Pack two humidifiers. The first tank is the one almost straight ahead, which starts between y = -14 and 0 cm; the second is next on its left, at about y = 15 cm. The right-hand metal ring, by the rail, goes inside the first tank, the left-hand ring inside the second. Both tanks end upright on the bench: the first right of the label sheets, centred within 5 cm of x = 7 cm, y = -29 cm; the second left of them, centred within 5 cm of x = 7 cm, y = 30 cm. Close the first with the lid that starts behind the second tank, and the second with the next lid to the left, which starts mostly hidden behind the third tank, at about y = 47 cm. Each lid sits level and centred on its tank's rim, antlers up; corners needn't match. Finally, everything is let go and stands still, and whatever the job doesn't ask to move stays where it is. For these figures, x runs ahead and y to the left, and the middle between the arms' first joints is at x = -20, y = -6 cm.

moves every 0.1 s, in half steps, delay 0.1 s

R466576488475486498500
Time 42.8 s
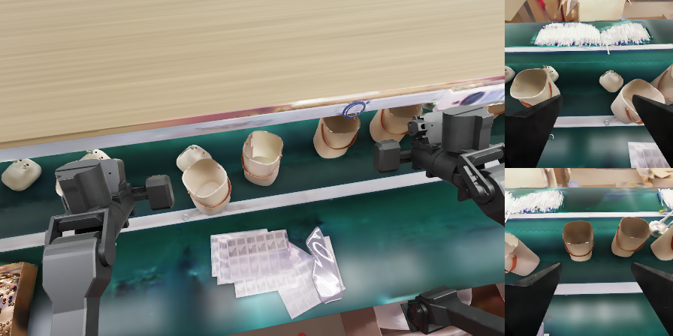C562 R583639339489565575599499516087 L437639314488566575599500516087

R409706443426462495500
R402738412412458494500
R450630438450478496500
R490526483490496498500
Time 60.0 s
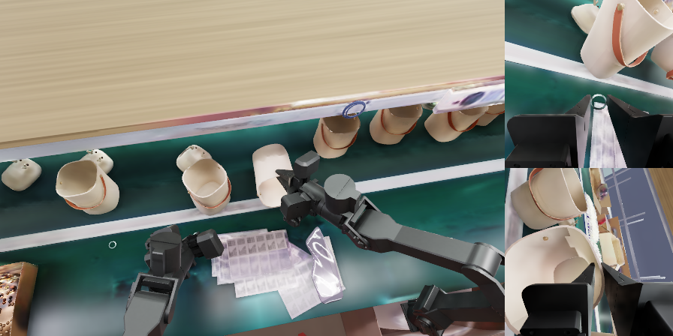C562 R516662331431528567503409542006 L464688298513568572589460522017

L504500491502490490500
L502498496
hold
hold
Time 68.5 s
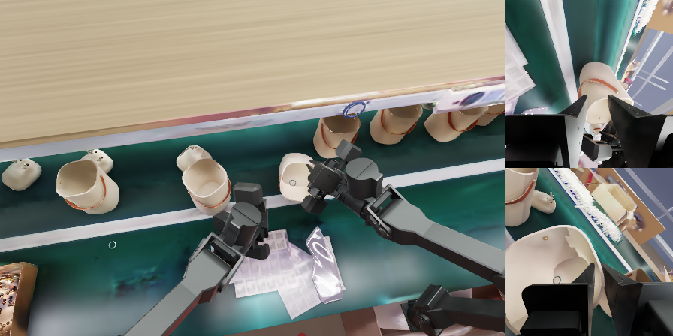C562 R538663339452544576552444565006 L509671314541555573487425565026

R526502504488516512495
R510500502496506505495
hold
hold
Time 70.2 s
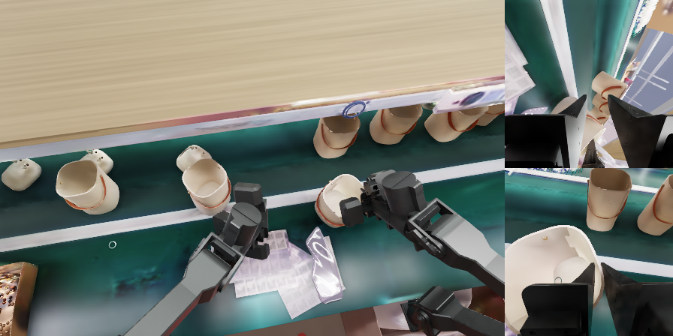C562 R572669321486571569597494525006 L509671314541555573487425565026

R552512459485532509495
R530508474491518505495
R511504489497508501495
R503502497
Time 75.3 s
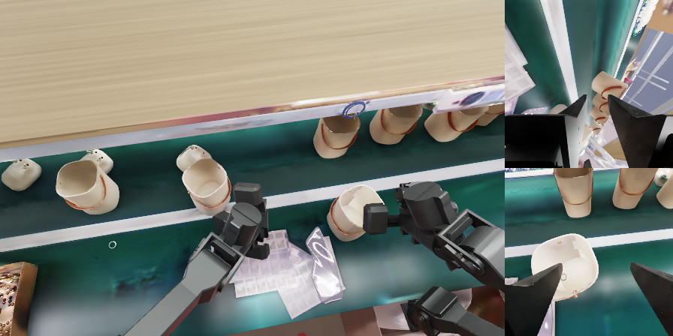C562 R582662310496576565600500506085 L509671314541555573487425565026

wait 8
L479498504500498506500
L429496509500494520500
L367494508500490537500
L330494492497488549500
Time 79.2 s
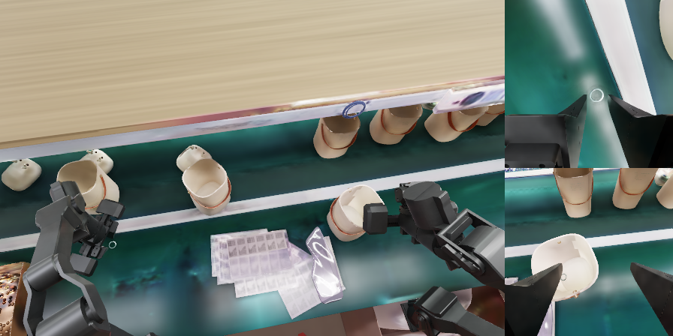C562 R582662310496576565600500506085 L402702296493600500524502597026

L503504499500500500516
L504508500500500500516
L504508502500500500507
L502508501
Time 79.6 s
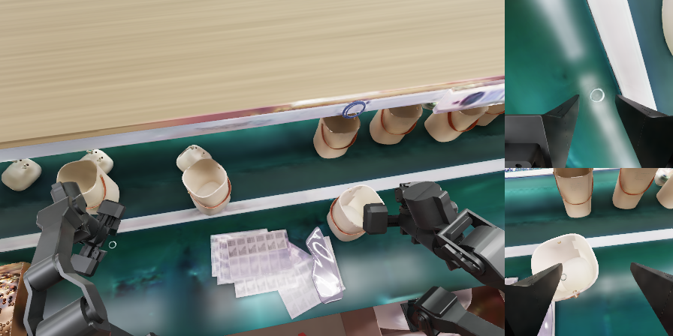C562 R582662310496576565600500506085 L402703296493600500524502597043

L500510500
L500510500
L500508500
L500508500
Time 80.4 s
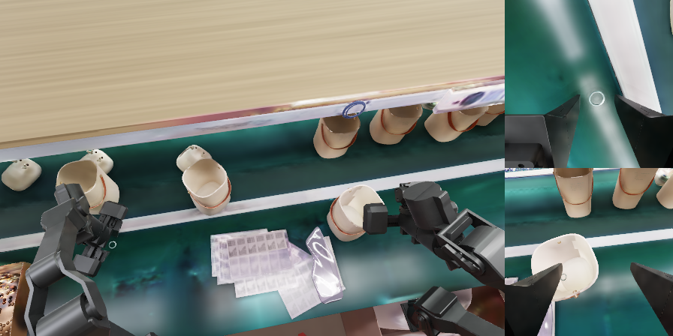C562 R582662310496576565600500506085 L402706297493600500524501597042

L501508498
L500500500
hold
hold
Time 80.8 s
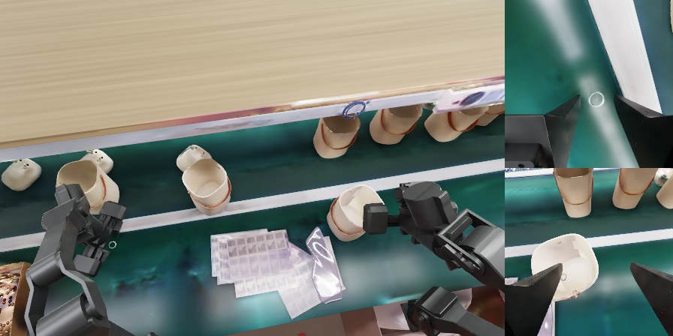C562 R582662310496576565600500506085 L402706297493600501524501597042

hold
hold
L500504500
L500504500500500500470
L500502500502500501470
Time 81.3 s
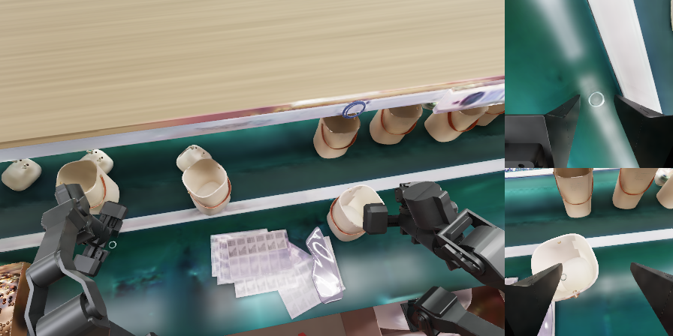C562 R582662310496576565600500506085 L402706297493600501524501597035

L499500497499500502484
L500494500
hold
hold
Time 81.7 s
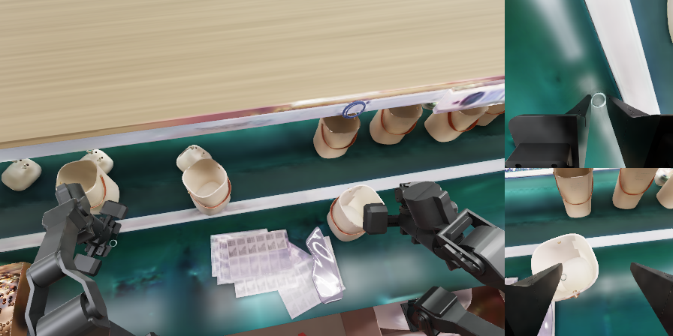C562 R582662310496576565600500506085 L402706297492600501524501597016

L501490498500500500506
L501480498
L500458500
L502442501
L502460501
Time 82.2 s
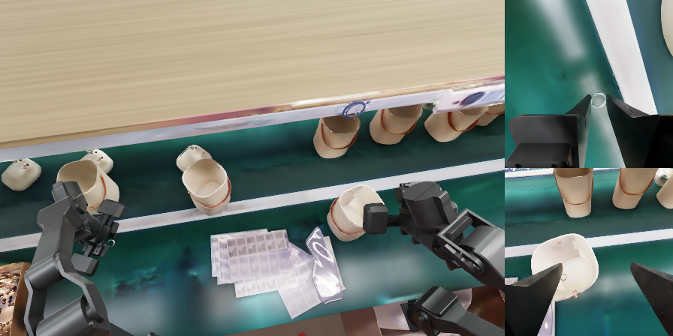C562 R582662310496576565600500506085 L402702296492600500524502597016

L499486502
hold
hold
hold
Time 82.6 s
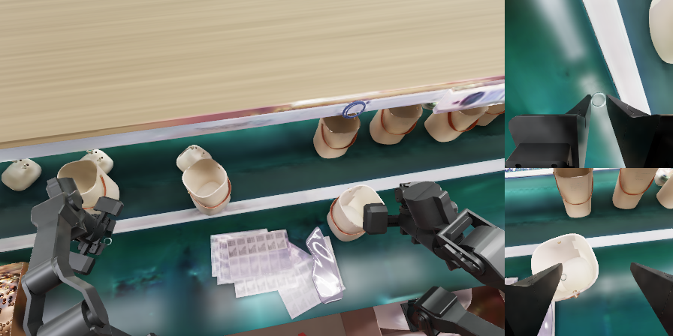C562 R582662310496576565600500506085 L402698297492600500524502597016

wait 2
L507496503
L528490511501508498500
L555482523501516498500
L583476530500524500500
L608470532500530500500
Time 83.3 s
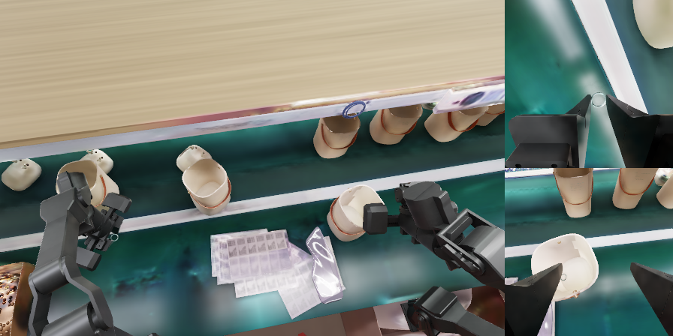C562 R582662310496576565600500506085 L409696300493600501531501595016

L628464525501536498500
L642460513501540498500
L653458501501542498500
L656458485500544500500
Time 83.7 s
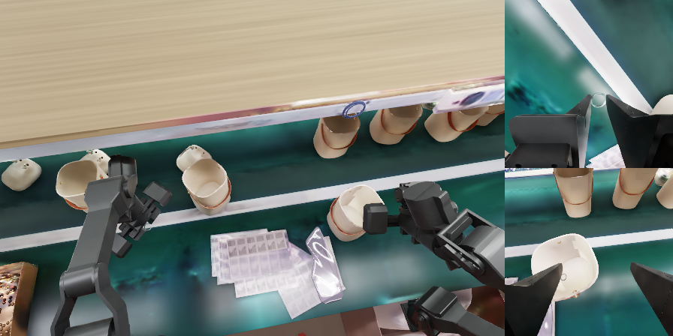C562 R582662310496576565600500506085 L435688304493600503554501584016

L652458468500546500500
L644460451501546498500
L629462439499544497500
L615466433499542497500
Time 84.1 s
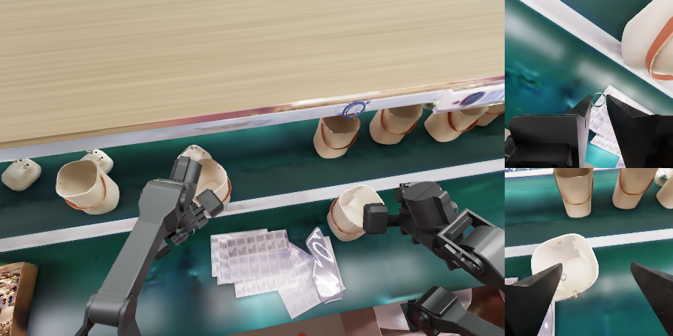C562 R582662310496576565600500506085 L468679296496600506580500559016

L595470429500538500500
L576474432500532500500
L557478441500526500500
L538486455500520500500
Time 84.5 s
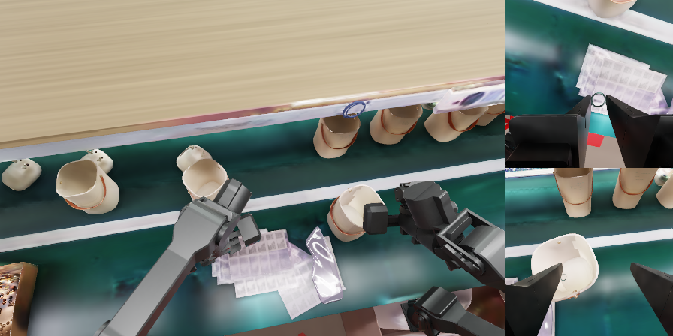C562 R582662310496576565600500506085 L483674284498600506591500541016

L522490472500512500500
L506496490
hold
hold
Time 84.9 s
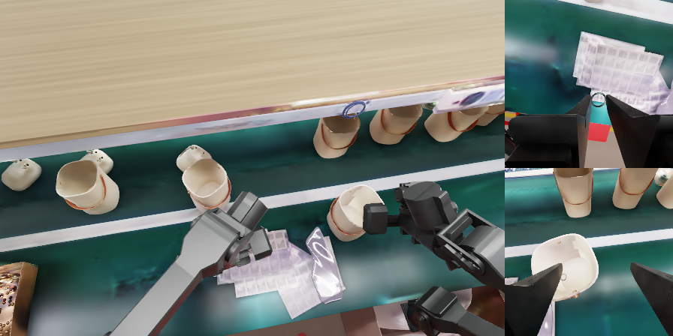C562 R582662310496576565600500506085 L487672279498600506594500534016

hold
hold
L505500504
L513502521498498499500
L526502541498494499500
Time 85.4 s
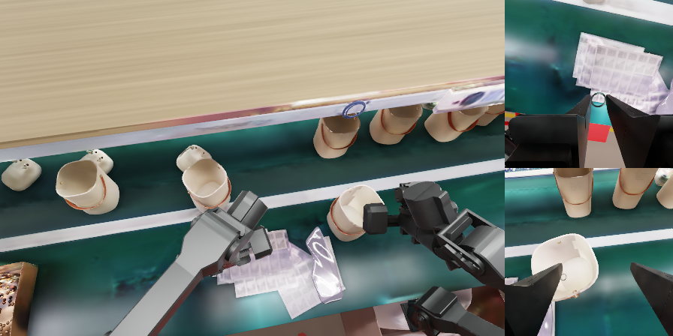C562 R582662310496576565600500506085 L487672280498600506594500534016

L537506561498492499500
L546514577498490499500
L552526589496488498500
L555538597497486497500
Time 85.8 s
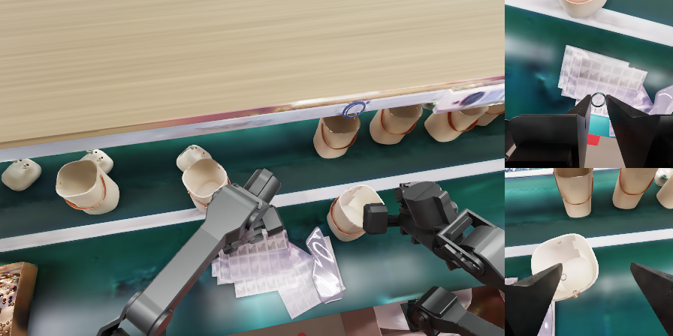C562 R582662310496576565600500506085 L495674293497600505592501540016

L556548601497486497500
L552560599496486498500
L546570593496486498500
L539574583496488498500
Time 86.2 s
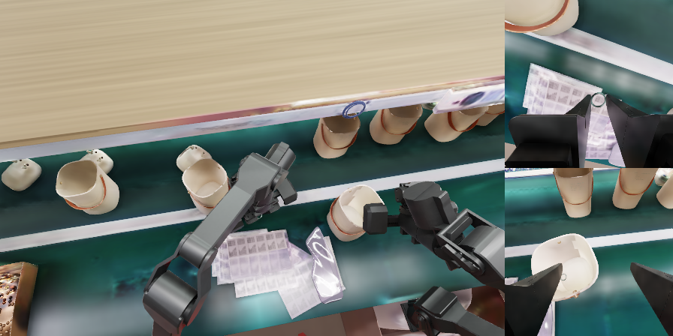C562 R582662310496576565600500506085 L505686313498600502587501548016

L531574571496490498500
L525566556498490499500
L518552540498492499500
L510532524
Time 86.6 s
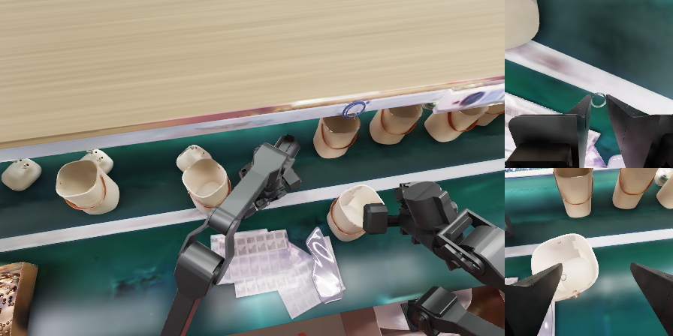C562 R582662310496576565600500506085 L511700326498600500584501555016

L504512510
hold
hold
hold
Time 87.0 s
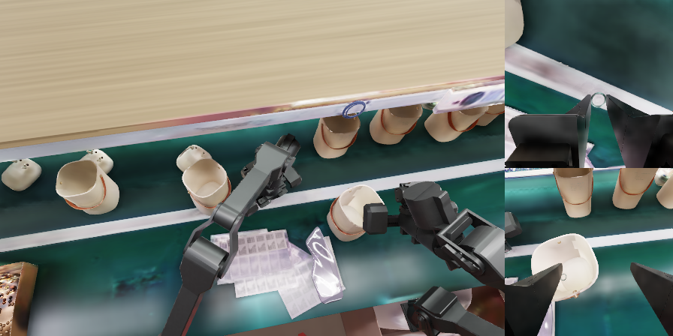C562 R582662310496576565600500506085 L512703328499600500583501556016

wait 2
L500504500
L498510499
L500510500
L500506500
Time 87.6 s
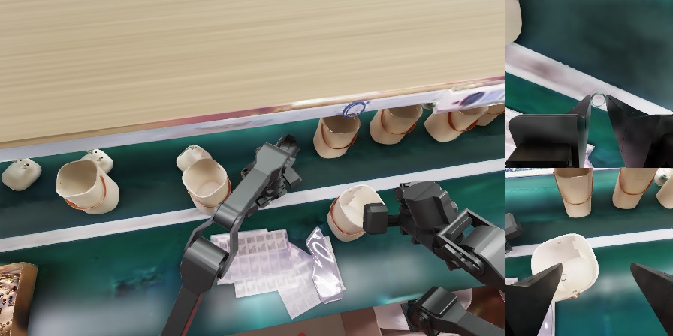C562 R582662310496576565600500506085 L512704328499600499583502556016

L500508500
L501510498
L500506500
L500506500
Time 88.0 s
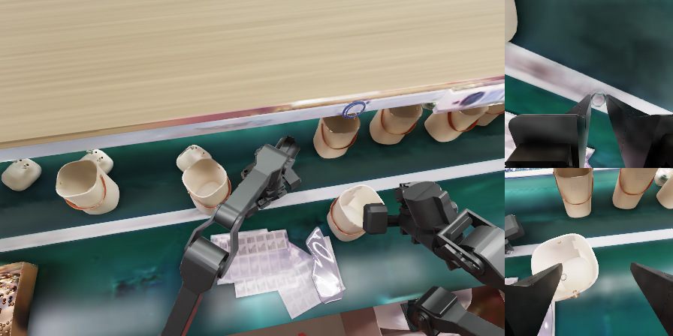C562 R582662310496576565600500506085 L512705328499600499583501556016

L500508500
L500508500
L500508500
L500508500
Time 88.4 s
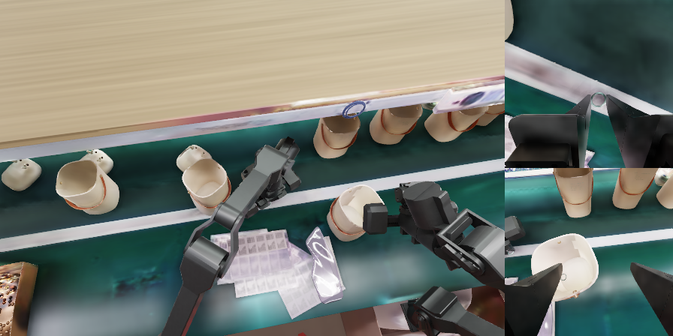C562 R582662310496576565600500506085 L512706328499600500583501556016

L500500500
hold
hold
hold
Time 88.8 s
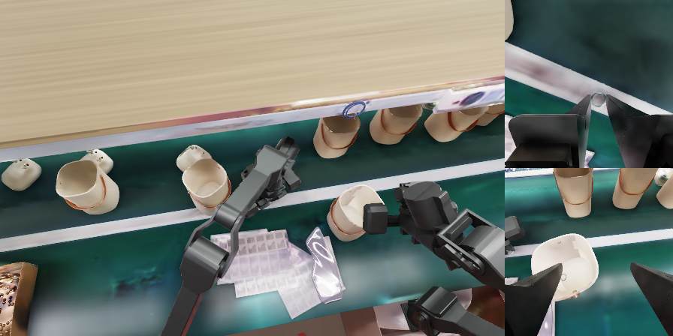C562 R582662310496576565600500506085 L512706328499600499583501556016

L500502500500500500516
L500500500500500500516
L500488500500500500510
L500478500
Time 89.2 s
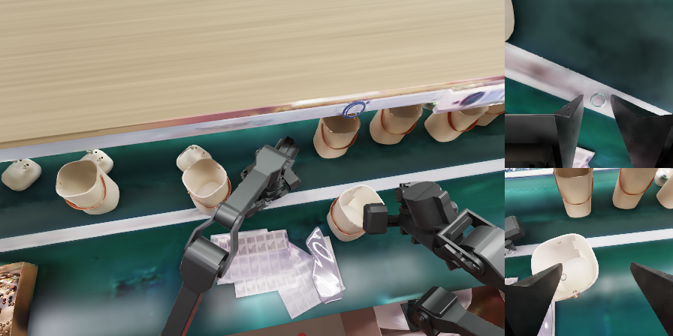C562 R582662310496576565600500506085 L512706328499600500583501556033

L496460494500500500540
L492446488500500500540
L495462491500500500539
L499484497501500498518
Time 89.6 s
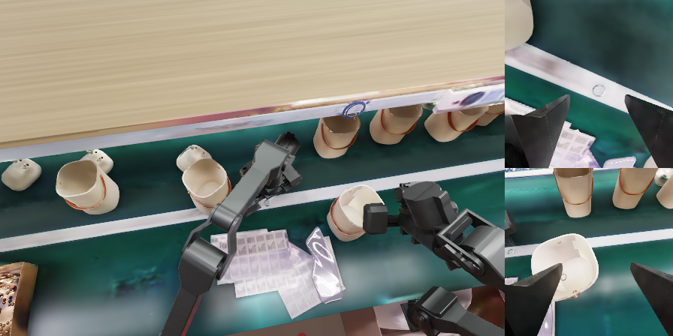C562 R582662310496576565600500506085 L511699327499600499583502556074

L500500500501500498505
hold
hold
hold
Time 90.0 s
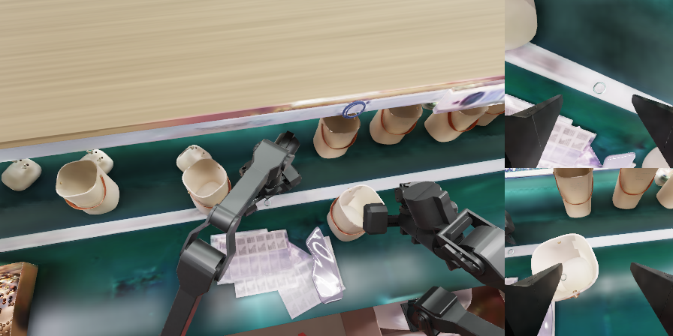C562 R582662310496576565600500506085 L511698327499600499583501556086

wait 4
L502496501503502499500
L508484501507508494500
L517470501514518486500
L527456498520528478500
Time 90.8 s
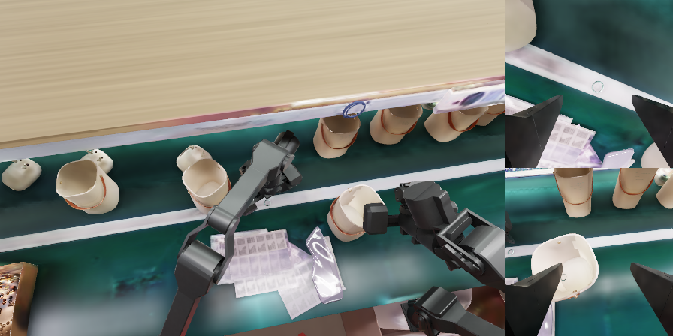C562 R582662310496576565600500506085 L512696327502600503585497553086

L533442494529536473500
L533430488534542471500
L533424479540546471500
L529420471546548472500
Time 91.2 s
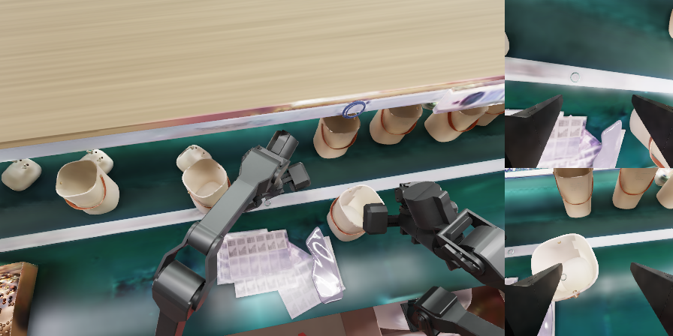C562 R582662310496576565600500506085 L518684325524595519592471527086

L524418462550550473500
L518418456554550475500
L514424450555546477500
L509434447553540481500
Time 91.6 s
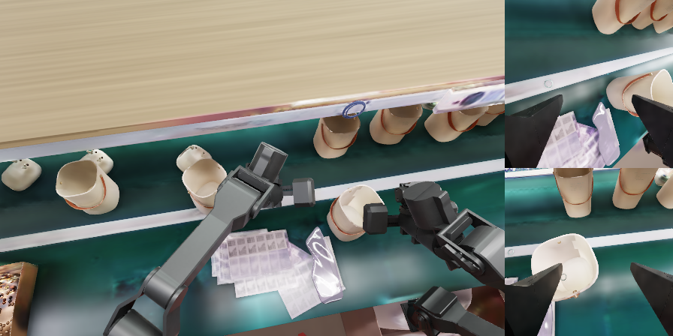C562 R582662310496576565600500506085 L523668318551578536586452482086

L504446448547536485500
L499456454541528489500
L497470464531520493500
L498482478519512495500
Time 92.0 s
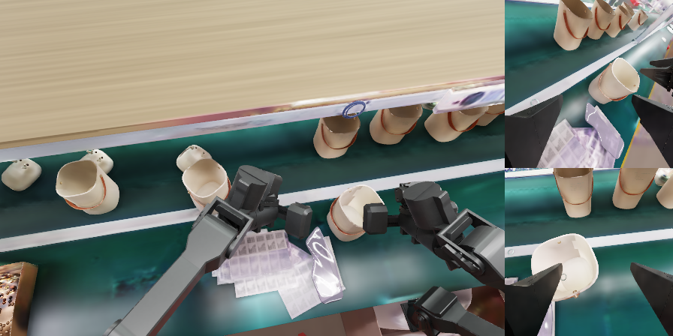C562 R582662310496576565600500506085 L524657309568559544573455448086

L499492491507506499500
hold
hold
hold
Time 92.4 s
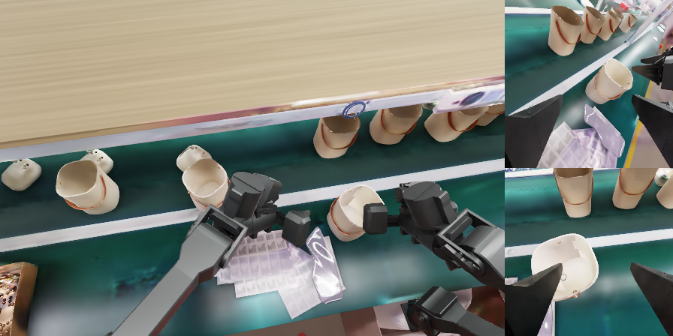C562 R582662310496576565600500506085 L524655307571555544570457443086

hold
L489504511501498503500
L453512541508490508500
L404520575515482515500
L356528596520474524500
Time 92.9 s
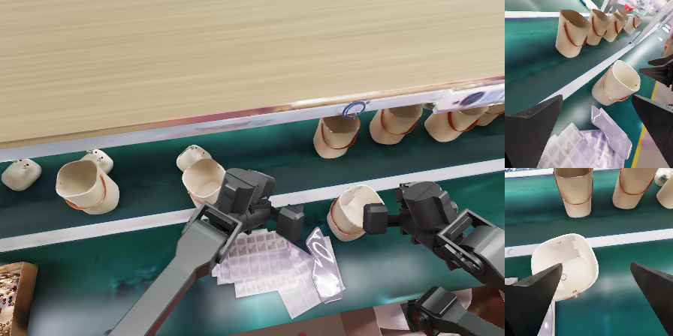C562 R582662310496576565600500506085 L517657312567556549573461444086

L320534599521470533500
L299536588518470536500
L297536565514470534500
L314532542510474532500
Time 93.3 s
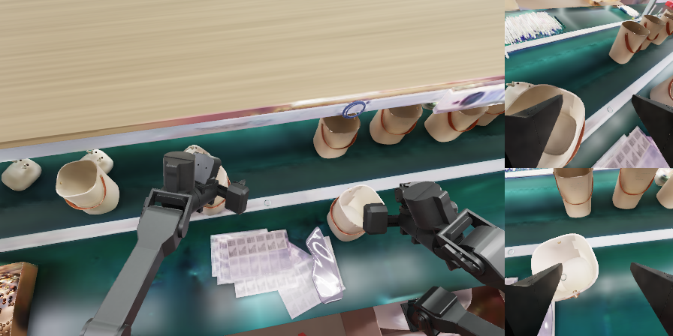C562 R582662310496576565600500506085 L481663330543560567589485456086

L353524519506480526500
L406514508504488517500
L462508502500496506500
L494502500
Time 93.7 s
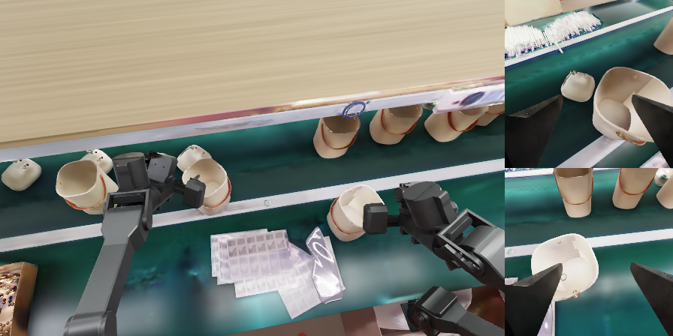C562 R582662310496576565600500506085 L455667334526563574594501467086

L503500499
L500502500
hold
hold
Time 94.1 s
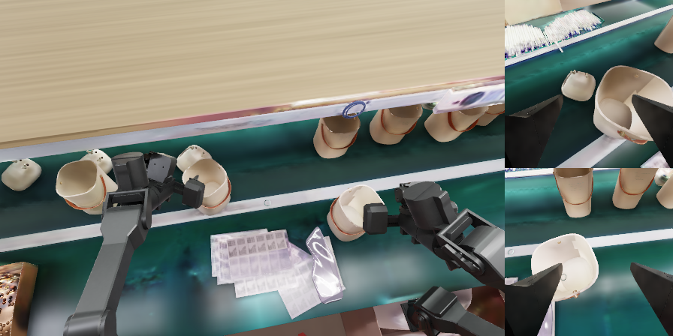C562 R582662310496576565600500506085 L455668334526563573594501466086

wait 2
L503502503497502501460
L505504509497504503460
L509510515492508503474
L512514518490510504495
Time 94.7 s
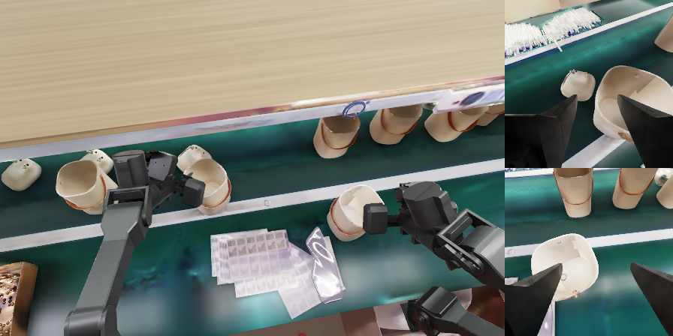C562 R582662310496576565600500506085 L456668335526565572594501465042

L507508514492506503509
L506510511494506504482
L506512511494508504485
L505512509494506504500
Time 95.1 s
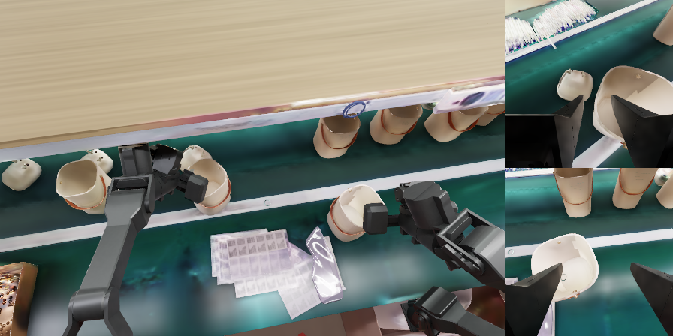C562 R582662310496576565600500506085 L457670338529569566592501460029

L502512505495504502506
L503516503495504502500
L501518503495504502500
L501512503
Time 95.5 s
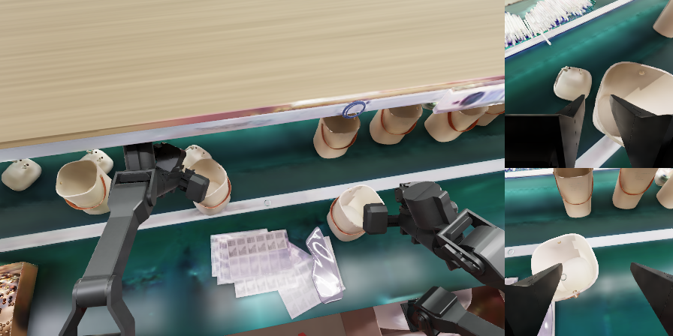C562 R582662310496576565600500506085 L458673339530572563590500457030

L499508502497502501500
L502510501497504503500
L501508503
L502504501497502501469
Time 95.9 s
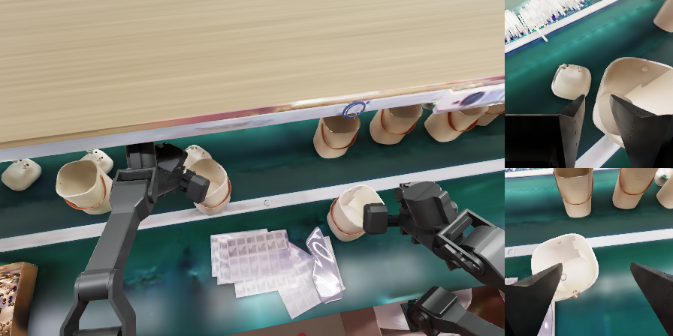C562 R582662310496576565600500506085 L458675339530574560589500455030

L500500500500500500470
L500502500500500500485
L500504500500500500494
L500502500500500500494
